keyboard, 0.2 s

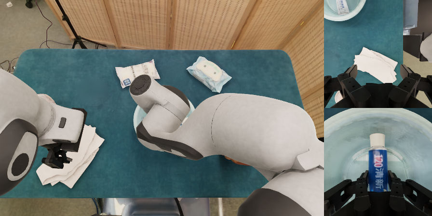R 36 798 252, 29 96 -2, 1 -3 -100, 35. L -247 552 109, 0 100 -4, -7 -4 -100, 85. Camera 849, 1 93 36, 100 -1 0

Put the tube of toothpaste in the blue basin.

R> f1 x35
